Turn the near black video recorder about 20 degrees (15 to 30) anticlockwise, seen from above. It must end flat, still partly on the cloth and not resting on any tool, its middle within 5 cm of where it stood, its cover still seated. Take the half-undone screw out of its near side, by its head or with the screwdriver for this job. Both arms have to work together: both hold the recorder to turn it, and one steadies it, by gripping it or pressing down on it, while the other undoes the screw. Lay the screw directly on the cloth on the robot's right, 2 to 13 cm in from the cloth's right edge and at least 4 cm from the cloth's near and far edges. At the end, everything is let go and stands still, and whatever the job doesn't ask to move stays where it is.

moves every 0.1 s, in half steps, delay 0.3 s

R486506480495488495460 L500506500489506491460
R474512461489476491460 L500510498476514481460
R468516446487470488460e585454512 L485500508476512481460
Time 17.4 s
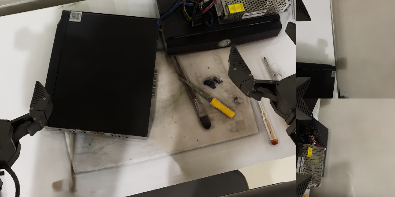C577 R548657322464526590593500537108e597632179 L437663299497556582600498505108e441650170

R465518441489470487460e589450516 L482498512478510481460
R476514461493482491470 L478506501482506486466e383468537
R477514459493484493480 L476506499478508483476e385458539
R466518448491478491490 L476510499474510481487e388450541
R471516454491480493500 L479512504480508486500e414454526
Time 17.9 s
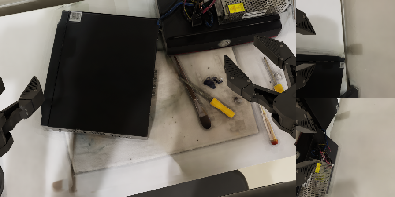C577 R541661311449536578583497556052e610624181 L440666298515569570598483495052e428651186

R469516452491482493500 L488514503481508488500
R464518445491478491500 L500516498480510484500
R466516448493480493500e534478518 L494514503481508488500e434444514
R468516450493480493500 L498514502482508486500e432434516
R460520443489478491500 L500518496478512485500
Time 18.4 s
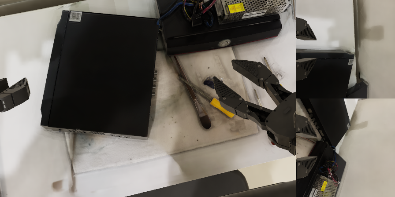C577 R532665299439546565571496570042e617619183 L438668297532578554594467491040e407640193

R466516450491480493500 L500518498481510488500
R463512451493478493500 L500514502482510486500
R460520447491476491500 L504514498478512481500e455438543
R465512458493482493500 L498510502483508488500e458436531
R470510466495482495500 L492514499483508492500
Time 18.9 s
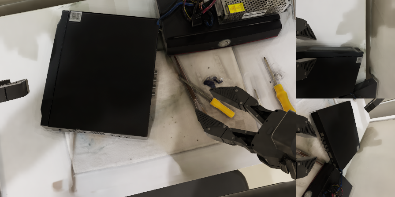C577 R524670286433555549558497582042e624617189 L439671297548580537588453489040e394628200

R471512468495482495500 L504512498483510488500
R475512471495484493500 L500506504485506490500e491476543
R478506477496486496500e509514541 L502506502489504491500e488472531
R480504486496488496500e507516541 L498506500489506493500
R485508490496490496500 L500506500489506495500
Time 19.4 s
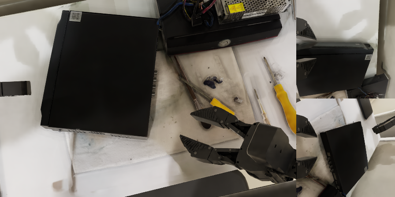C577 R517674276430562535544500590042e627620198 L440673297560578521580441490040e389620211

R485504494498490498500 L502502504493504493500
R487506490496490498500 L502502502493504493500e494480519
R489506493496492498500 L502502502493504495500e492472519
R489506493498492498500 L494504501492504497500
R489506493498492498500 L500504500493504495500
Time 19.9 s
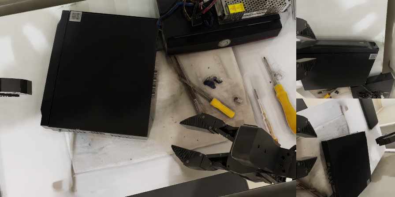C577 R513676273429565527536501593042e628623205 L440674296565575512576435491040e389618218

R493504495
Le494488501
Le492488497
hold
hold
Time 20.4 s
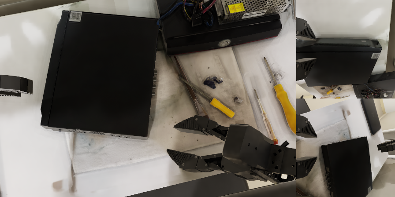C577 R511677272429567522531502595042e627626210 L441675297568573507573432492040e389615222

hold
hold
hold
hold
hold
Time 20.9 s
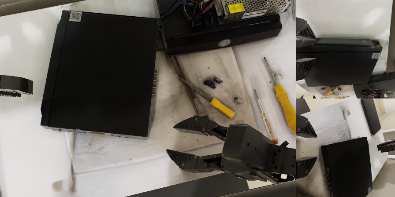C577 R511677272429567522531502595042e627626210 L441675296568573506573432492040e388614222

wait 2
R488510503 L508512499
R475520503 L516524498
R467526508 L525538493
R461528510500500498500 L531542494500500498500e497498494
R462528512 L531538496e496494496
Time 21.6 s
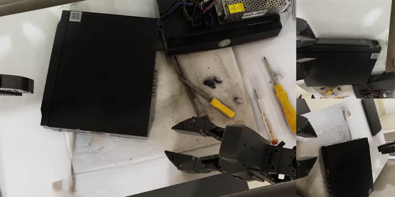C577 R509679272429567521531503595042e625629212 L442677297568573507573432492040e388614222

R464520514 L523534493
R477516509502500500491 L520522498498500500492
R485512508502500500491 L516518498498500500492
R491506507502500500460 L512512499500500500490
R493502505502500500464 L508508499500500500494e496488502
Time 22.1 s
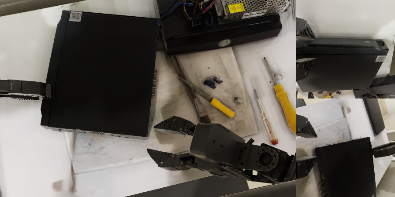C577 R501686273430568520530503595040e619636216 L448685297568572507573432493038e389615221

R495498505502502500475 L506506499500500500482e494484503
R498498504500502500494 L502506496500502502483
R496498502500498502500 L501504490498500500485
R496498504 L500502484498498500486
R495496505500496502500 L501504478498496500488
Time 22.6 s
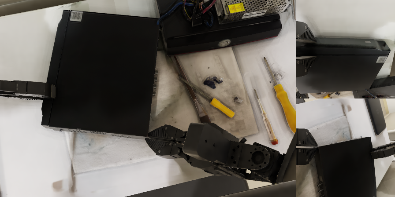C577 R500687274430568521531502595003e617638218 L449686297569572508573432493029e388614221

R497496506500494500497 L503504472498496500489
R499496508502492500497 L505504472498496500489
R501498508502492500497 L505504472496496498490
R501498510502492500497 L505504472496494498490
R501498510502492500497 L507504473496494498490
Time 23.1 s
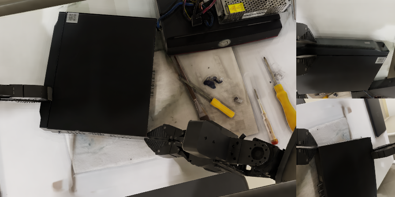C577 R499687274429568518527503596003e618638220 L447685296567573512574433496026e386612217

R501498510502492502497 L507506473496496498490
R501496512502492502497e511490527 L509506475496496498490
R501496512500492500497e509492529 L509504473496496498490
R501496512502492500497 L509504473498494498490
R501498512502492500497 L509504473496494500490
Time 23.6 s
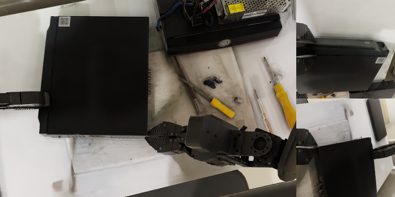C577 R500688275428568512519503598003e620637225 L446685292567573517574432502026e384608210

R499496510502492502497 L509506473496496500491
R499496510502492502497 L511508471496496498492
R499496510502492500497 L511508471496496498493
R499494512502492500497 L511508471496496498494
R497494512502492502498 L512508469496496498504
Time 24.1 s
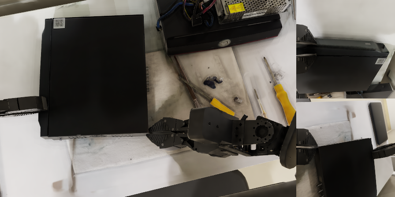C577 R500688276427568507512503599003e621635230 L445685290565573523573432507021e382603205

R497496512500492502498 L512508469494496497500
R497496510500490502498 L512510469494496497500
R497494510502490502498 L512510469496496498500
R497494510502492502498 L514510467494496497500
R497494510502492502498 L514510467494496497500
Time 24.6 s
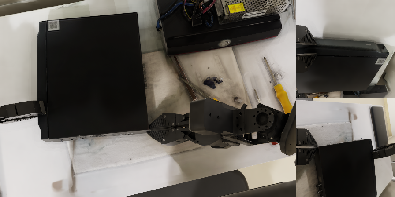C577 R500688278427568501505503600003e622634234 L445685288563572528573432512019e381598201

R495496509502492502498 L514510469494494497500
R495494511502492500498 L514510467494494497500
R495494511502490500498 L514510467494496499500
R495494511502490502498 L516510468494496497500
R495496511500492502498 L516510468494496497500
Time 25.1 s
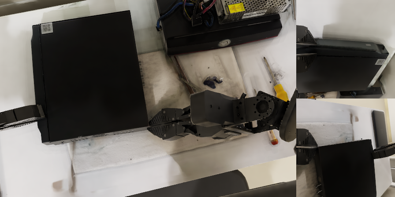C577 R500688280427569497498503600003e622633238 L444685286561572533571432517018e380592198

R495494507500494502498 L516510470494498497500
R495494507502496502498 L517510472
R497496506 L514510480
R499496506 L514512487494502497500
R501498508 L513512493
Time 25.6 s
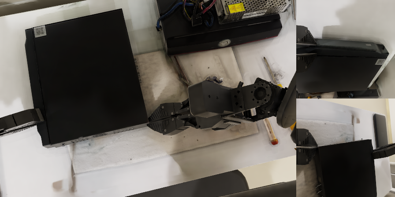C577 R500688282428569492492503600003e621633242 L444685284559573536571432521018e380588197

R501498506 L513510495
R500498504 L511510493
L509510489
L509510489
L509510489
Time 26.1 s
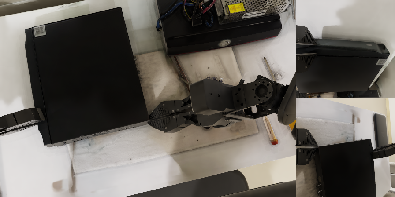C577 R501688283427568492492502600003e622633242 L444685285560572535570432522018e380589197

L509510489
L509510489
L509510489
L509510489
L509510489
L509510489
L509510489
L509510489
L509510489
L508506487498502498519
L504504486498502498519
L492492483499500510515
L480478486503498525506
L496470463505498529500
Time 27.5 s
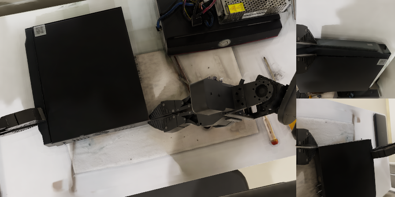C577 R500688283427568492492502600003e622633242 L445685284561572534569431522031e380587197

L515470441504498531500
L534478430505500527477
L549484429503500523477
L546492437500498518482
L548500447500500516493
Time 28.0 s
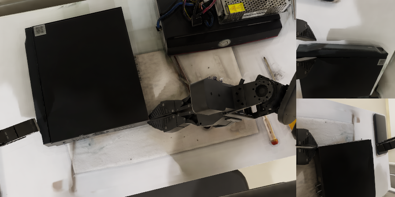C577 R500688283427568492492502600003e622633242 L443679275539583540584451521032e381573193

L546508455502500516500
L549508459503498512500
L540508464501498510500
L527504477
L517512492500500504500
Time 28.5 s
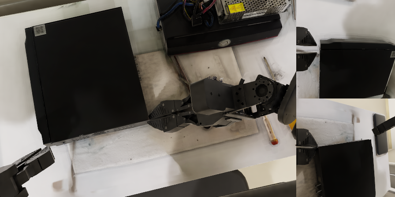C577 R500688283427568492492502600003e622633242 L452679264522587543592467521014e381573192

L512518503501500510500
L516518502499500508500
L514514504501500506500
L510512503503500506500
L510514499501498506500
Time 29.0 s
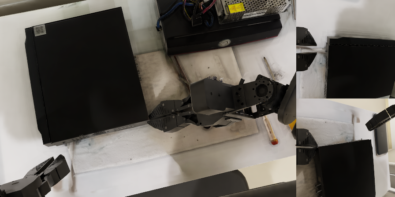C577 R500688283427568492492502600003e622633242 L456682261515589543594473522014e380584193

L510514499499498508500
L510512499
L506506501
hold
hold
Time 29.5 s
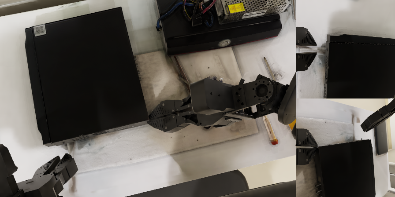C577 R500688283427568492492502600003e622633242 L458685262509589544595478523014e381594194

hold
L499508510499502512500
L497512522496502520500
L500504532498502516500
L497502528501502512500
L498504520
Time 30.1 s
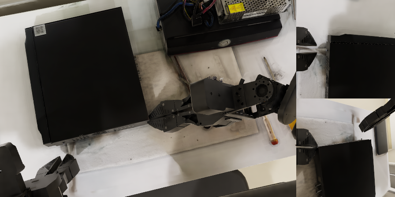C577 R500688283427568492492502600003e622633242 L458687263503591542597487522014e382600195

L498508516
L497506512
L499506508
L501506508
L501502506
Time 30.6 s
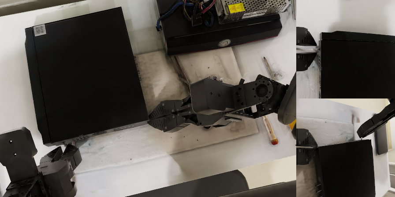C577 R500688283427568492492502600003e622633242 L457689267498591542597492522014e384608198

L500500504
L500498504500500500486
L500498504500500500486
L500498504502500500491
L500498504
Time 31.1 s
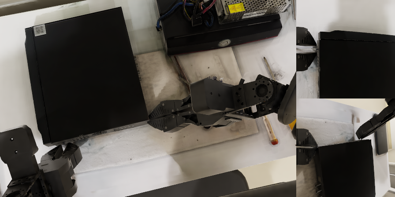C577 R500688283427568492492502600003e622633242 L457690268498591541597492522009e384609198

hold
hold
L502498502501500490500
L502498502504500480500
L494500499507498473500
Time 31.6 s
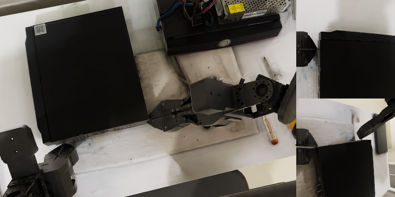C577 R500687283427568492492502600003e622633242 L457690268498591542597492521000e383607198

L494502497508498467500
L493504495506498466500
L491506495506498466500
L491506495506498466500
L489508493504498468500
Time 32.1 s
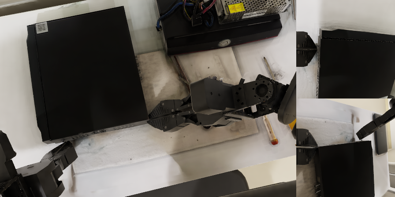C577 R500687283427568493492502600003e622633242 L460689269524584548591463520000e381595195

L491508493504498468500
L491508495506498466500
L491508495506498464500
L491510493506496466500
L493510495503498470500
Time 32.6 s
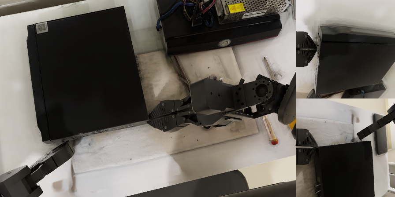C577 R500687283427568492492502600003e622633242 L460688270550568554573434516000e380588193

L495510495503498472500
L495510495502498486514
L495508495498498496514
L498504496498500500512
L498504496498500500505
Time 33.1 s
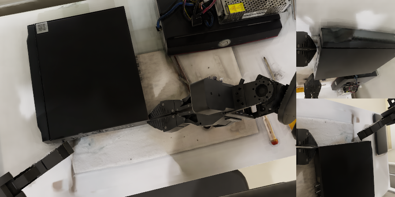C577 R500687283427568492492502600003e622633242 L460688269564550558553417513001e380590193

L500502496
L500502496
hold
hold
L500502496497500510500
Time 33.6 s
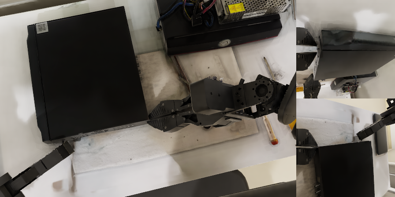C577 R500687283427568492492502600003e622633242 L459689269564550558553416514013e380590193

L498504496496500520500
L502498498495502528500
L502496500494502534500
L503488506496502536500
L503490506494502536500
L505490507494502534500
L505490507496502534500
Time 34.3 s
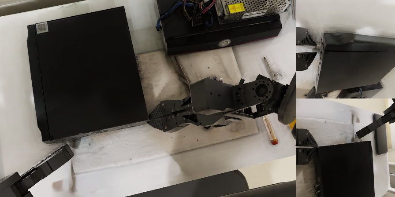C577 R500688283427568492492502600003e622633242 L458691267548570553574435519013e380588193

L507492507496502534500
L507492507494502534500
L507490509494502534500
L509488511496504536500
L509490509496504532500
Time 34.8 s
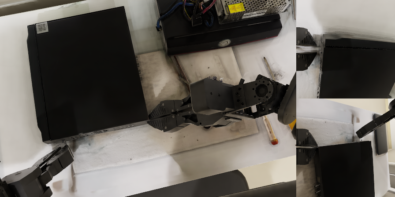C577 R500688283427568492492502600003e622633242 L457691267524585547590463522013e381592194

L507490511497502528500
L505492511500500514500
L507494509e507518495
L502498504e503506490
hold
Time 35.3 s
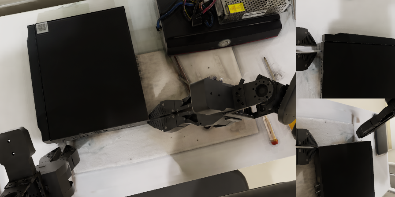C577 R500688283427568492492502600003e622633242 L457690267498591541597492522013e384608198

L502498504
L500498504
hold
hold
hold
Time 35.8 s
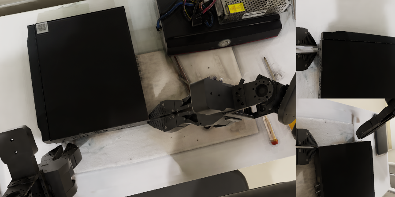C577 R500688283427568492492502600003e622633242 L457690268498591542597492522013e384609197

hold
L497498506500504500500
L496498514500506500500
L492498513500504500487
L495498505500500500487
L496500502500500500492
L500498502
hold
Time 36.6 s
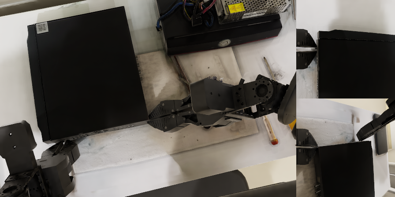C577 R500688283427568492492502600003e622633242 L457690270500591542598491519004e384608198

hold
L500498500503500492496
L500498500504500482496
L500500498505498472496
L500500498506498466496
L500500496506498466496
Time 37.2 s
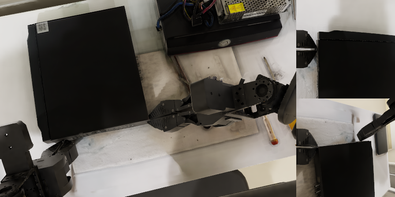C577 R500688283427568492492502600003e622633242 L457690270506590543597485519004e383603197

L500500496506498466496
L501500494506500464496
L501500494506500464496
L501502494506498466496
L501502494506498466496
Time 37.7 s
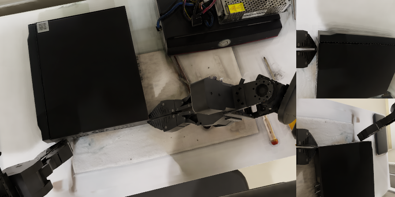C577 R500687283427568492492502600003e622633242 L458689270530582548588457518004e380590194

L501502492506500464496
L501502492506500464496
L503502492506498466496
L503502494506498466496
L503502494506500466496
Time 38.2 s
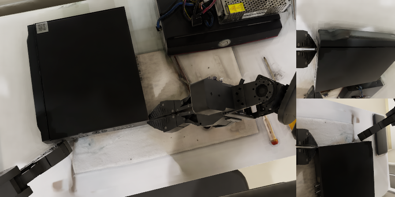C577 R500687283427568492491502600003e622633242 L458688270557562554567427514004e380587194

L503502494503500470496
L501502492502500484496
L501504488
L504504482
L504504480
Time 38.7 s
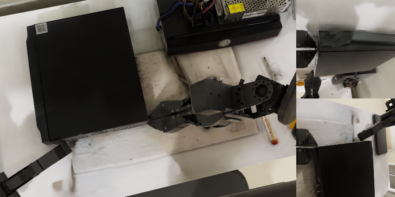C577 R500687282427568492491502600003e622633242 L459688269569544557546412511004e381592193

L504502484
L503502488
L503502492
L503502492
L503502492
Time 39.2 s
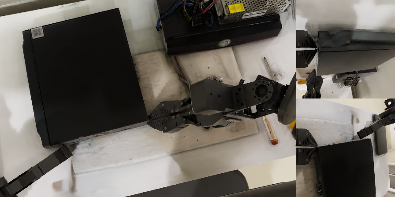C577 R500687282427568492491502600003e622633242 L459688268569543557546412511004e381592193

L501502494
L500500496
hold
hold
hold
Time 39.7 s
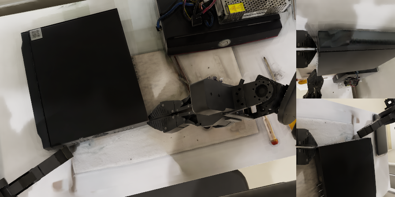C577 R500688282427568492491502600003e622633242 L459688267570543557546412511004e381592193

hold
L500500500500500500514
L500500500500500500510
L500500500500500500507
R498498496
R498498496
R498498496
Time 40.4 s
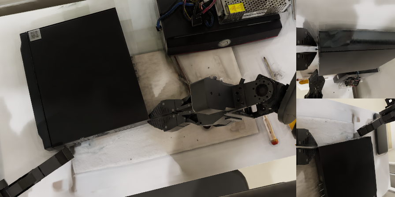C577 R500688283427568493492502600003e622633242 L460688266570543557546412511012e381592193

hold
L500500502499498510500
L500500500496496518500
L502498498493498525500
L502500496492498531500
L504496500494498534500
L504496500494496534500
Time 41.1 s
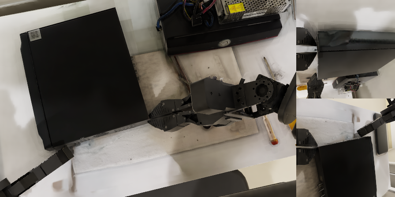C577 R500688283427568493492502600003e622633242 L459689266563554556557419515013e380590193

L502496502492496533500
L502494502492498531500
L502494504492498533500
L504494504492498533500
L507492507494500532500
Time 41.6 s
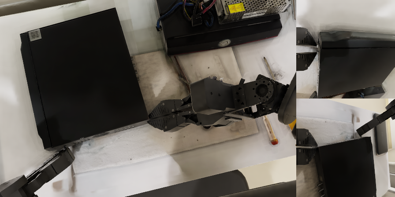C577 R500687283427568493492502600003e622633242 L458690266540575553579443521013e380588193

L507492507494500532500
L505492507494502532500
L505492507494502532500
L505494509495502530500
L507494509495502526500
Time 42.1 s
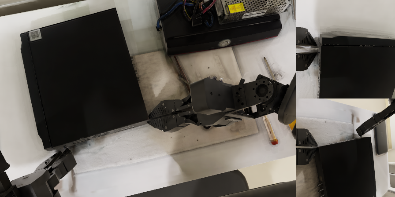C577 R500687283427568493492502600003e622633242 L457690265513588546593473526013e382597194

L505494509498500514500
L505496507
hold
hold
hold
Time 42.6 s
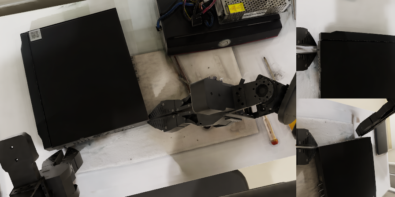C577 R500687283427568492492502600003e622633242 L458690266497591542596492526013e385611196

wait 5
L500500502
L502502504
L502502504500500500487
L500500502500500500487
L500500500500500500492
hold
hold
hold
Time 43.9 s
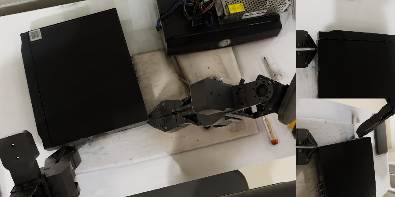C577 R500687283427568492492502600003e622633242 L458690267497591542596492526004e385611196

L500500500501500490496
L500500500504498480496
L500500498507498473496
L502500496508500469496
L500500496508500467496
L500500496510498465496
L500500496510498465496
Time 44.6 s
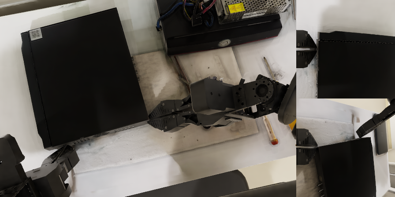C577 R500687283427568492492502600003e622633242 L458690267513588546593473525004e382600194

L501500494508500467496
L501500494508500467496
L501500494508498467496
L501500494508498467496
L501500492508500467496
